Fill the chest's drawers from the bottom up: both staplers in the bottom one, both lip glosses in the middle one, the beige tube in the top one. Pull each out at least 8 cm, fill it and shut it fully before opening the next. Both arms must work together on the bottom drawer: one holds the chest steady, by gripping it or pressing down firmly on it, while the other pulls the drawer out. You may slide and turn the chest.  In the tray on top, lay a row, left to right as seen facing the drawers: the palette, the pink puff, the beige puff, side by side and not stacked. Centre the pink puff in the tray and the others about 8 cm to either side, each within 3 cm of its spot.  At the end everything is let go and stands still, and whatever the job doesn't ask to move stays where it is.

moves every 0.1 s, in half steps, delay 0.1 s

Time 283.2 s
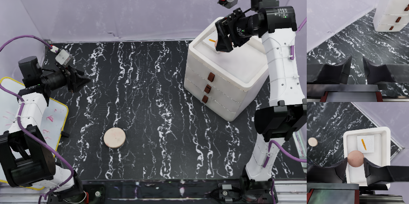C559 R557659404455570556577498564055 L433685394571526565568498426040

R527492494503484503500
R524490490503486505500
R523488491503488505500
R521488491503490505500
R508488490501488506500
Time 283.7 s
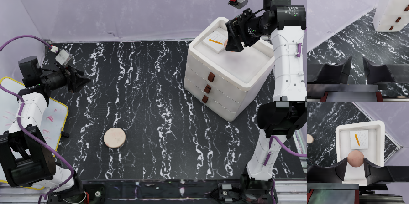C559 R565661406455570555576498565055 L433685394571526565568498426040

R504488491501488506500
R504486491501490506500
R508486490501490506500
R512486489503492505500
R510484488503492505500
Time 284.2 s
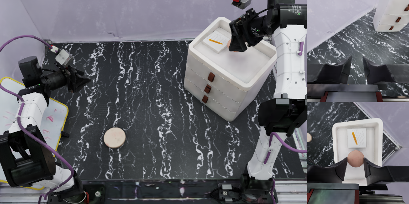C559 R568662407454571554575498566055 L433685394571526565568498426040

R503484487503492505500
R497484486502492508500
R493486485502492508500
R493484485502492508500
R493486485501492506500
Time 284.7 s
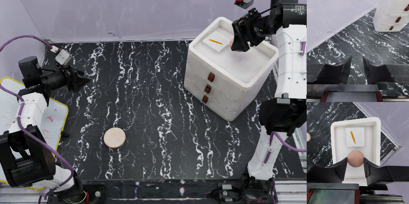C559 R569662407454571554575498567055 L433685394571526565568498426040

R493486485501492506500
R495486487501494506500
R496486491501494504500
R497486495
R498492498
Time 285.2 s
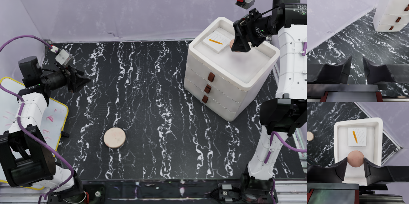C559 R569661405451570552573500568055 L433685394571526565568498426040

R498506500
R500514502
R500512502
R500510502
R500506502
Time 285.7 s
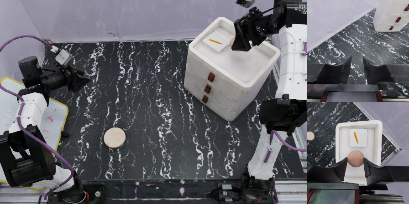C559 R568659405450569552572499570055 L433685394571526565568498426040

R500506502
R500506502
R500504500
R500504502
R502504502
R502504502
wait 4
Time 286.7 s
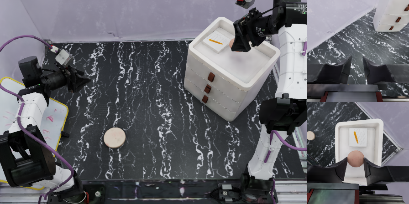C559 R568661405449569552572500570055 L433685394571526565568498426040

hold
R500510502
R497524503
R495536503
R494524501510502498500
R495502503518502498500
R493488506520502498500
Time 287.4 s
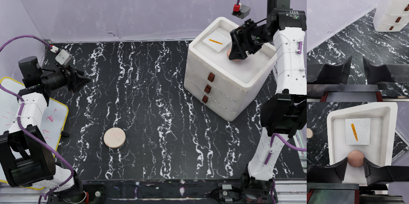C559 R569673405450573546572506569055 L433685394571526565568498426040

R492490508516500498500
R492496510512500499500
R493496506510500500500
R489496505
R485496505
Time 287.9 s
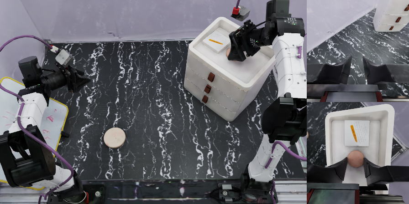C559 R569674406450570552572500569055 L433685394571526565568498426040

R483496506
R481494508
R482494512
R485494516
R489494515
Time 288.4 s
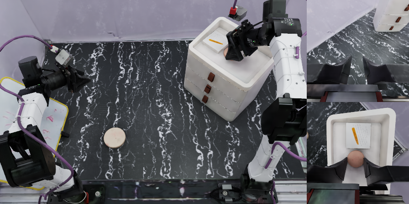C559 R566674407450570552572500570055 L433685394571526565568498426040

R490494512
R494494510
R494494508
R494494508500502500517
R494494508500502500517
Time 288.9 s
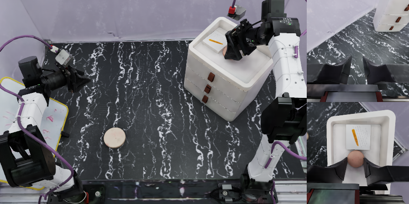C559 R566674407450569552572500569055 L433685394571526565568498426040

R495494507500502500513
R498494502
R502494498
R501496496
R501496496
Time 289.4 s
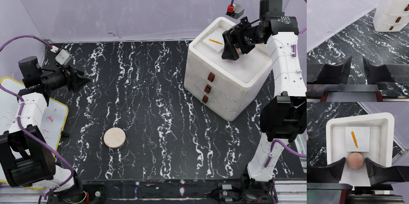C559 R565674409451570552573500569071 L433685394571526565568498426040

R501496496
R501496496
R501496496
R501496496
R501496496
R502496498
R502496498
R502496498
R502496498
R500496498
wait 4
R502484498
R502470498
R503448495504500499500
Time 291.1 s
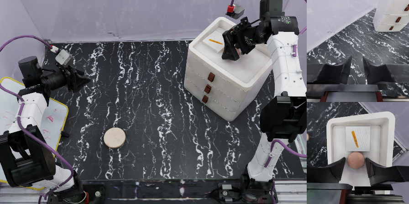C559 R565673408451570552573500569071 L433685394571526565568498426040

R502438498
R490454492500500500519
R478476484496500499519
R457502471491502498514
R436506461494502499500
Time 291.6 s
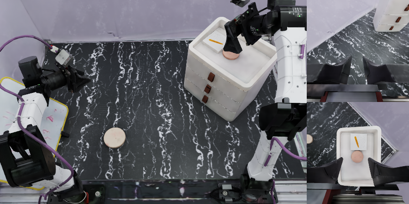C559 R564658406452567557573495568090 L433685394571526565568498426040

R441500466
R441490464504504499500
R441482474510506500500
R430492473510506498500
R446498486506504499500
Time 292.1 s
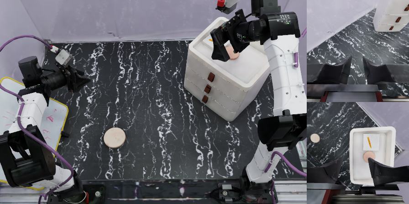C559 R552657396452569554572496569090 L433685394571526565568498426040

R446502488508506500500
R446508489508508500500
R432516480508508498500
R440506487508506500500
R441508493510506500500
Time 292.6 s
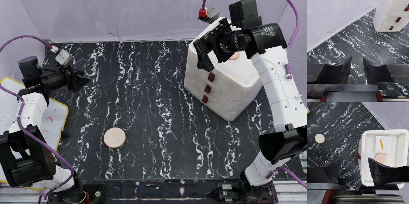C559 R539658387453569554572494570090 L433685394571526565568498426040

R443520494508508500500
R432536489508508498500
R441530493506506501500
R442530499509508502500
R446532504511510504500
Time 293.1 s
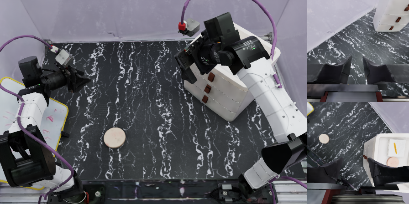C559 R527662380454570554571493570090 L433685394571526565568498426040

R434546496509508502500
R442536499509504502500
R443536503509506504500
R444540504511508504500
R434552496509508502500
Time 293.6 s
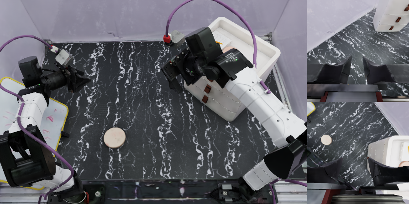C559 R518669376455570555571491570090 L433685394571526565568498426040

R442542499509504502500
R441540501509506504500
R442546505509508504500
R432560497507508503500
R440552497504504501500
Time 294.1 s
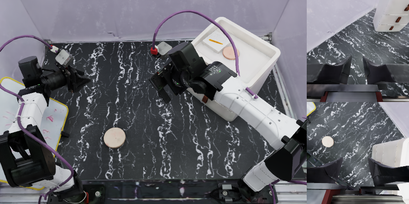C559 R509675372455569557572490569090 L433685394571526565568498426040

R438558499504506501500
R437566504504508499500
R427580496504506499500
R438570498
R440570497504506499500
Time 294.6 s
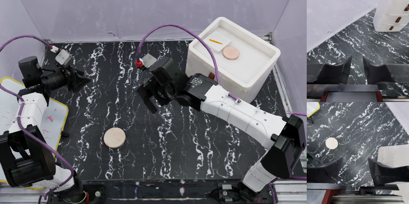C559 R497684367455569556570489570090 L433685394571526565568498426040

R438566499504508501500
R426574492506508501500
R439570493504504499500
R442574490503506497500
R443570494504508499500
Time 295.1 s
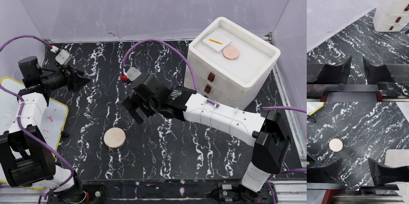C559 R486693362455570556570488571090 L433685394571526565568498426040

R432574491504508499500
R442566490504506499500
R439564491504504501500
R435556494507506503500
R424558490507506505500
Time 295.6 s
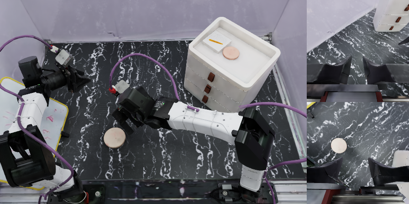C559 R478704358458572556570487570090 L433685394571526565568498426040

R435550492507506503500
R431546493507506505500
R432538497508506508500
R426536498510506508500
R438536496508504506500
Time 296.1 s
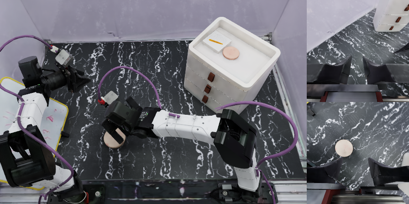C559 R468713354459572556569485570090 L433685394571526565568498426040

R446536496507506505500
R453528500508506506500
R454524504508506506500
R457524501508506506500
R462524502507504505500
